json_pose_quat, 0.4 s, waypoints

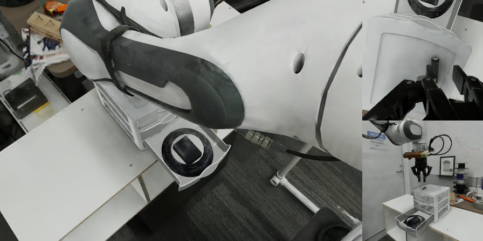R 653 -42 239, 4 2 -100, -26 97 1, 33. Camera 315 141 786, 35 -30 -89, -65 -76 0
{"arm": {"position": [0.653, -0.042, 0.239], "rotation": [0.021, -0.130, 0.991, 0.005], "gripper": 0.033}}

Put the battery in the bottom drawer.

{"arm": {"position": [0.673, -0.040, 0.234], "rotation": [0.001, -0.148, 0.989, 0.001]}}
